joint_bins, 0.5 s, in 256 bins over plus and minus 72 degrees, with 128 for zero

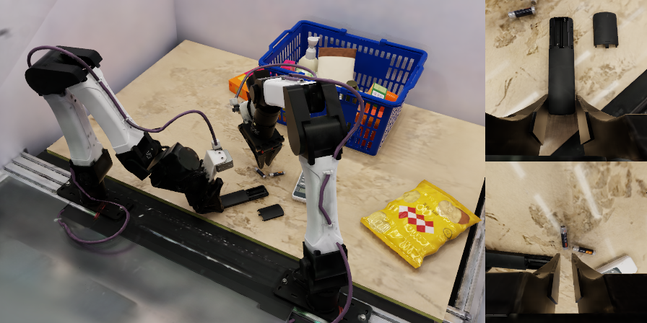R joints 45 113 85 -46 -4 -15, 283 -20 52, 13 24 -96, 87 -50 0, 18. L joints -78 81 20 20 -32 -23, 134 28 19, 63 -52 -57, -64 -77 -1, 38. Camera -598 -443 950, 65 35 -68, 48 -88 0

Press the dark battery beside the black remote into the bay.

128 129 124 134 128 127 51 128 128 128 128 128 128 0
